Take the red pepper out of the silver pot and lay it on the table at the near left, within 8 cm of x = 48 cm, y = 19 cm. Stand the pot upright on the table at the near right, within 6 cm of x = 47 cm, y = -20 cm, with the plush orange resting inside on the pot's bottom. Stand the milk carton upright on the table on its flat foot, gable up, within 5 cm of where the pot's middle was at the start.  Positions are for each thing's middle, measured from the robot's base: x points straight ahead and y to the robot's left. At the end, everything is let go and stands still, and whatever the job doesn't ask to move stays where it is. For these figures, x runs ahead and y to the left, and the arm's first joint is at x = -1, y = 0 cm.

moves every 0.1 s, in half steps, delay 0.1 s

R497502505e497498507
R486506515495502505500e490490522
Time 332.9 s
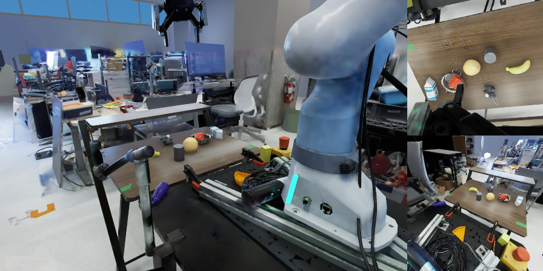C520 R483497430503597522409512461088e572421338

R472514534487504508500e479482551
R456524559481510516500e462472584
R438536584473514519500e443466620
R427554613467520522500e426466654
R424576640465524523500e409474683
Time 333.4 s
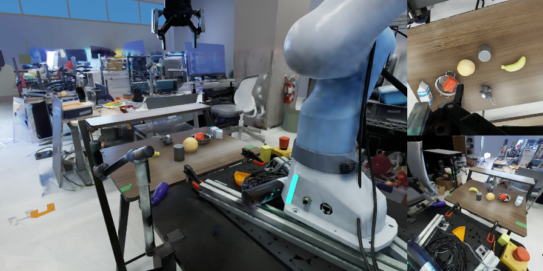C520 R479501439497599514406502467088e566418350

R431604665465530521500e395488702
R444634685468534516500e385510714
R463662700472538511500e377534716
R485684706479540506500e374560710
R489636650486528503500e404554652
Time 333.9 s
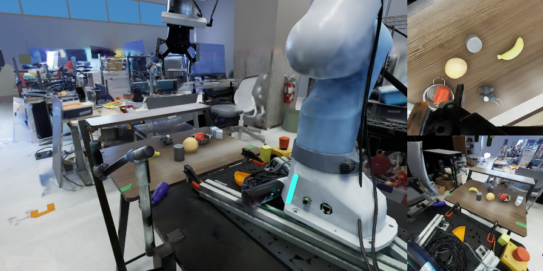C520 R474522466488599500402488488088e553417377

R507644647489526498500e408568641
R525650648495528495500e412582632
R551668659498532490500e410598630
R573682657502532487500e411610626
R579676644503526485500e417616613
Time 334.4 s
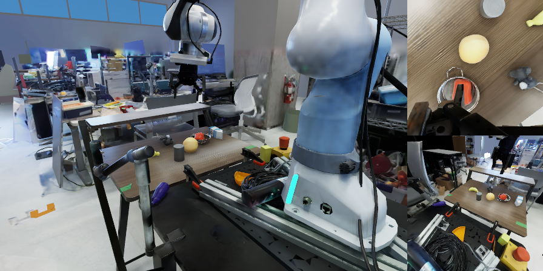C520 R482552493491599496401491509088e537429403

R571652621505520485500e427608593
R554614596506514487500e443592567
R531572572506508491500e459566544
R509532547505504495500e474540523
R494506532
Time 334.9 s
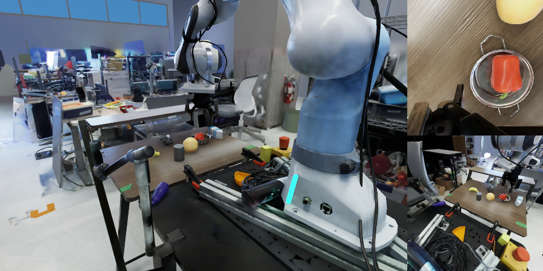C520 R497578510500600498402500521088e527445418

R489494520
R490492514
R494494511
R496496511
R498496509
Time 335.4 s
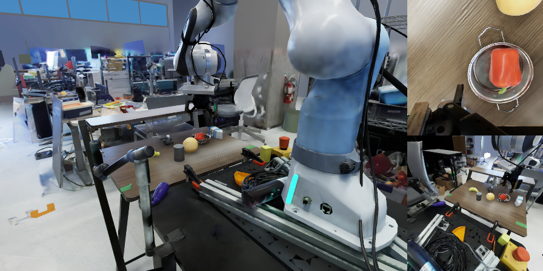C520 R496578512500600500402500521088e526446419

R497500505
hold
hold
hold
hold
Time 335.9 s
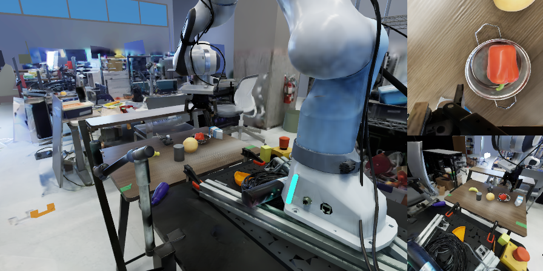C520 R495579513500600500402500522088e525447419

hold
hold
R496518509502496502483
R491538518504492501483
R489572520504488501480
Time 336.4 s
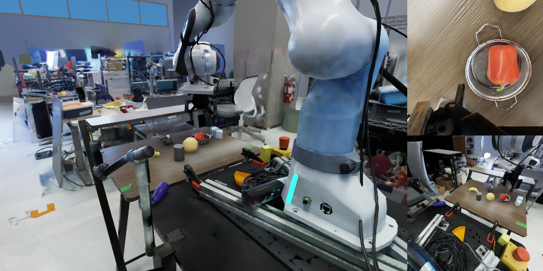C520 R495579513500600500402500521082e525448419

R487598521506486501489
R489598518505488503491
R491588516505492503495
R493564518505496505489
R493546518505498505493
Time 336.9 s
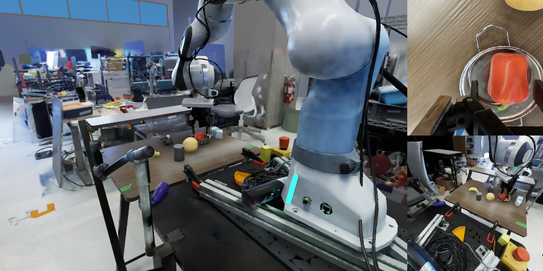C520 R495594514502600501401502516060e522456424

R494526509501498504494
R496516499499498504500
R494508499
R494504499
R494502499
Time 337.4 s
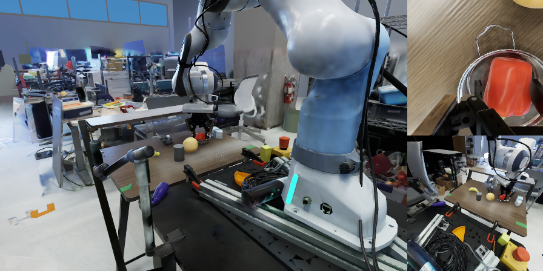C520 R495598514502600500401502516054e521460426

R496502501
R496502501
hold
hold
hold
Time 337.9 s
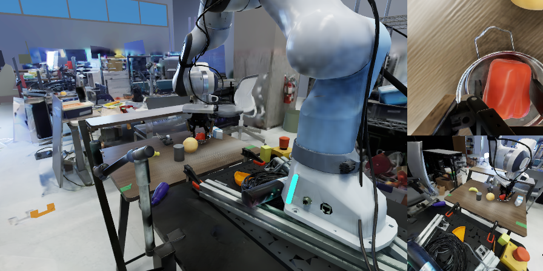C520 R494599514501600500401501515054e522460426

hold
hold
hold
hold
hold
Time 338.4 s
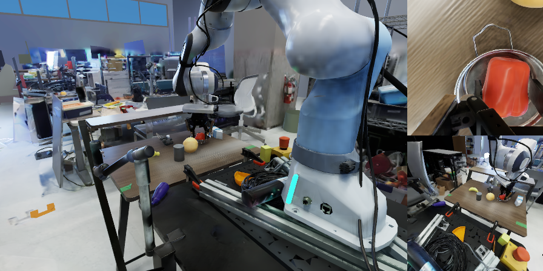C520 R494599514500600500401500515054e522460427

hold
R502498498500500498460
R502498498500500498460
R502498498500500498460
R502496498500500498460
R501468496500500498460
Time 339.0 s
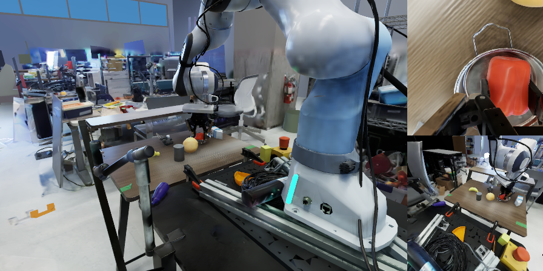C520 R494599514500600500401500515041e522459426

R501440496500500498460
R494392477498500498460
R487352452
R466358401
R448378357
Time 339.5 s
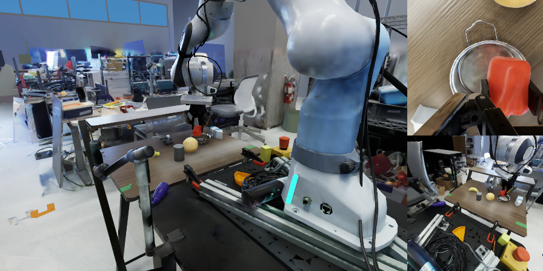C520 R490583513498600501401498514041e523451420

R435424321
R434460303497502494490
R435484302
R437492312
R438492318
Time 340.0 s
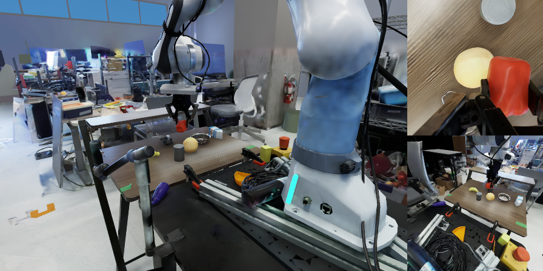C520 R472575480500600499401500513041e522437403

R436490325
R435506331
R433522335
R447566367
R462602401
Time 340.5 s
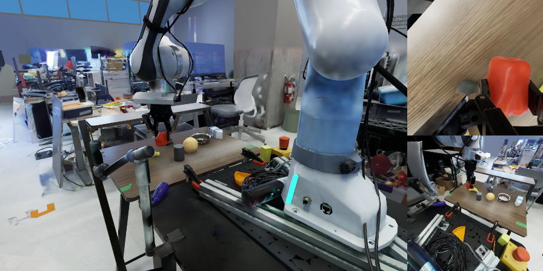C520 R459578451500600499401500513041e519433392

R482612448
R495614485
R499590504502506500490
R494564511
R486538515
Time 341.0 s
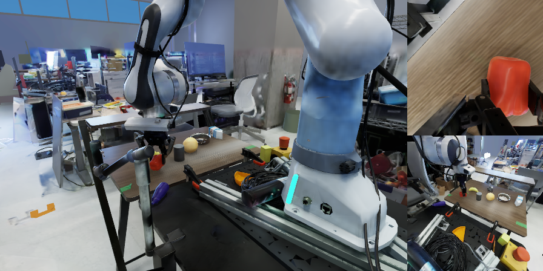C520 R458596439501600500401501514041e510439392

R484522513
R484512511499502504526
R485510509498502502526
R487508508498502502526
R487508508498502502520
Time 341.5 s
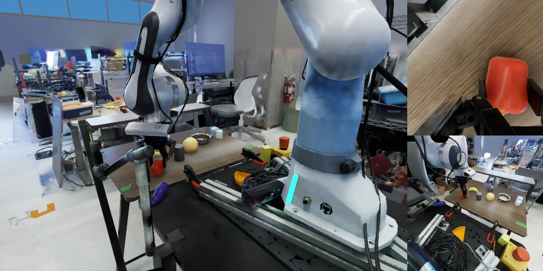C520 R457598440501600500401501514050e508442393

R489510506498502502511
R489510506
R491510506
R493506505
R496504503
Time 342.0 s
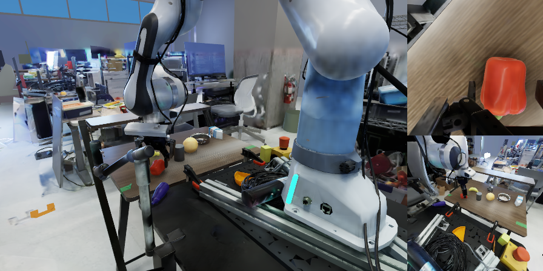C520 R456599441500600500401500515066e508443394

hold
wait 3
R502470502
R502444502
R517408536
R535380567499500496500
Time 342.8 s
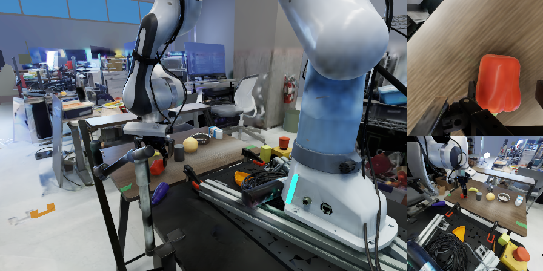C520 R454596443498600500401498516066e510442395

R559394611499498492491
R573418641498498490491
R582456660498498488487
R583484668497498484494
R578502671497498482489
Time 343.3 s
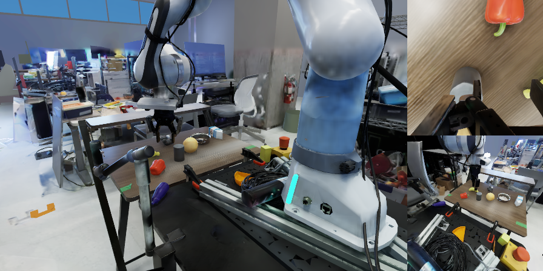C520 R463582465500600500401500516054e517438398

R570512674497498482494
R565516677497498482489
R565518679497498482494
R559516668497498484492
R555514657497496486500
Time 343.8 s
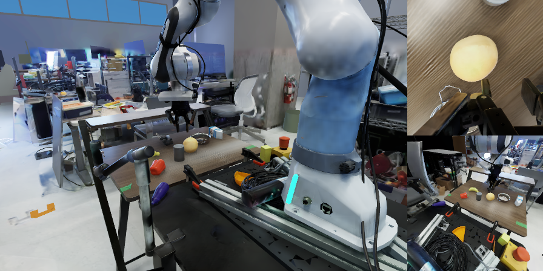C520 R477582496506600499401506516038e517447412

R541512625497496486500
R532508596500498488500
R517506558500498488500
R508502531500498490500
R505498515498498490500
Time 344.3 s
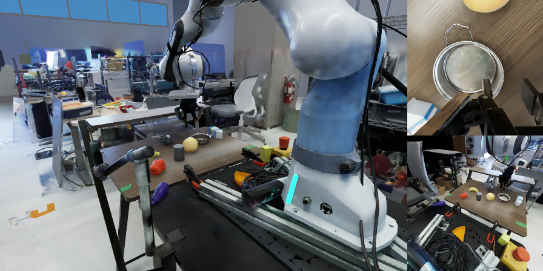C520 R483584516508600498402508516036e518458422

R507496507498498490500
R511494506499498492500
R513494504501498492500
R511494504501500492500
R509496502
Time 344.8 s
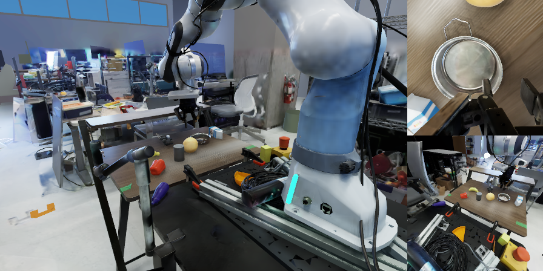C520 R484584517510599498402511514036e517459423

R504498501
hold
hold
hold
hold
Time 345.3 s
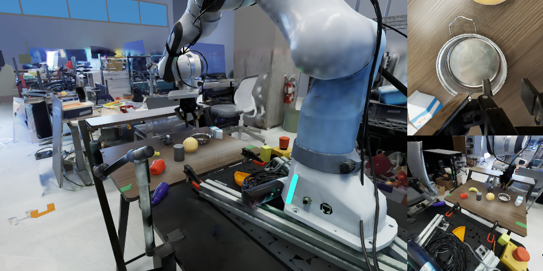C520 R484584517513599498402513514036e517460423

hold
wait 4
R497518505503500504500
R494536511505498503500
R494562511505498503500
R492582510505500503500
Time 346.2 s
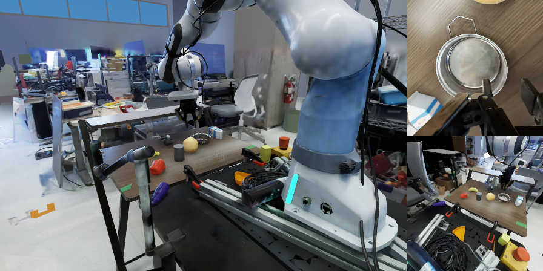C520 R484586517513599499402513515036e516461423

R491580508
R487570508503500506500
R489554504499500506500
R491544498497502507500
R492528499497502507500
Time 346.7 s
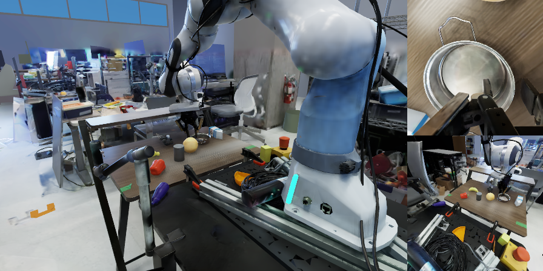C520 R485598517515599499402515514036e514468425

R490516502497502507500
R486508503499502508500
R486504503499502508500
R488504500498502509500
R488504500498502509500
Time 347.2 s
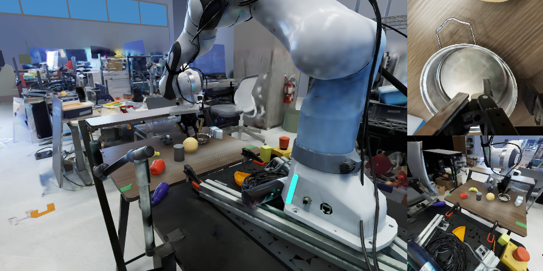C520 R485600517515599499402515514036e514470426

R490504502499502506500
R494504503
R496502503
R498502500
R498502500
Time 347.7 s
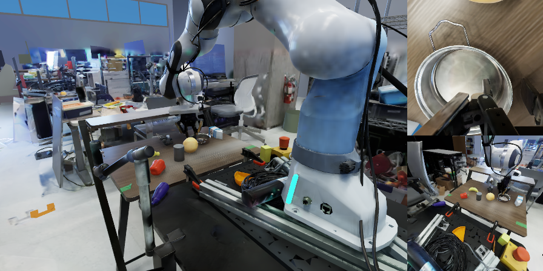C520 R484601517513599498402513516036e515470427

R500502500500498500464
R500500500500498500464
R500498500500500500466
R500498500500500500475
R506476499500500500484
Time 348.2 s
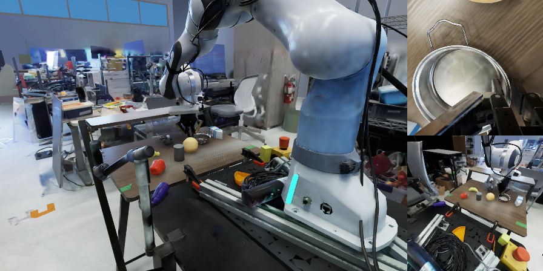C520 R484601517512599498402512515012e515470427

R509452496500500500493
R548436475500500500493
R589424451500500500493
R632434421
R656446398
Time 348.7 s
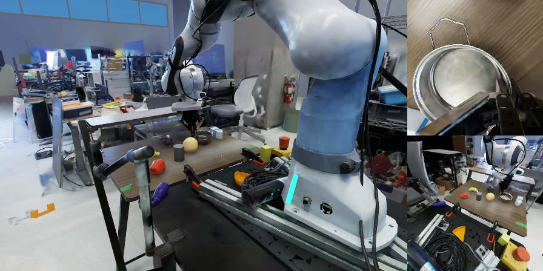C520 R489596517512599499402512515007e517465425

R668464382
R668476374
R653490379
R636502386
R595514409
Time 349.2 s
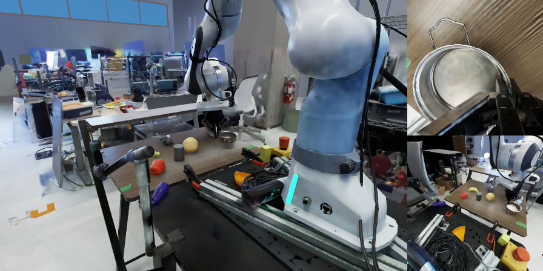C520 R517594504512599499402512515007e525450421

R563524432
R530520452
R510516468
R500510478
R499506484
